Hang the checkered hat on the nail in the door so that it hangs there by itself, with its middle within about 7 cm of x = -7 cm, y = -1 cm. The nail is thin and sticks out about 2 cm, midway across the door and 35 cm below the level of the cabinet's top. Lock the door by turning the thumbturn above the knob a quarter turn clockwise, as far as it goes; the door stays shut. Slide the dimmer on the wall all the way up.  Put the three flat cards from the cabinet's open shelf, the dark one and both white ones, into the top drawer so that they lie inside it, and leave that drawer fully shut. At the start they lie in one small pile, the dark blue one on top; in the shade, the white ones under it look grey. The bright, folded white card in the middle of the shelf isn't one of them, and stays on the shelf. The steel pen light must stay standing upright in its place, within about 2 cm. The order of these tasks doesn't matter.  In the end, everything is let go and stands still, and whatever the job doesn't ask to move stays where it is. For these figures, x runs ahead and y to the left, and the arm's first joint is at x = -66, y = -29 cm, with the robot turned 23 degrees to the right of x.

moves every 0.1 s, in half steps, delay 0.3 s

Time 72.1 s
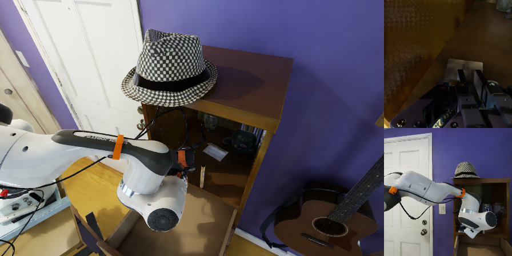C540 R490641375506543590600500493018e375568322

R498440492500512508500
R488438472507524525500
R477438457515534543500
R466450441521542556500
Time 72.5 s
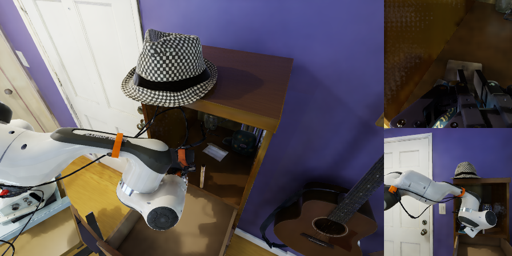C540 R490640375507544589600500493018e374566322

R462464434523546562500
R460472435524548566500
R461474439524550568500
R462474443524550568500
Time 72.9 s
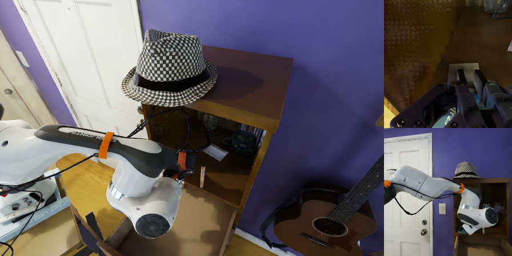C540 R487634365512539591594525476018e369562321

R462472444523548568500
R461474447523548568500
R464474448524548568500
R463478453526548567500
